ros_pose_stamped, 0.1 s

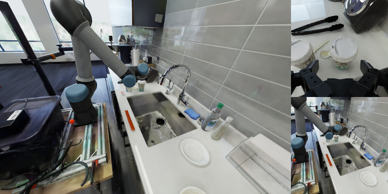R 480 230 161, 19 73 -65, 97 -25 0, 85. Camera 201 -607 565, 31 77 -56, 94 -34 5
pose: {position: {x: 0.4804, y: 0.2300, z: 0.1606}, orientation: {x: -0.718, y: -0.557, z: -0.329, w: 0.256}}
gripper: {position: 0.0849}

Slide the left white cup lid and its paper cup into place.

pose: {position: {x: 0.4764, y: 0.2295, z: 0.1681}, orientation: {x: -0.724, y: -0.558, z: -0.322, w: 0.247}}
gripper: {position: 0.0850}
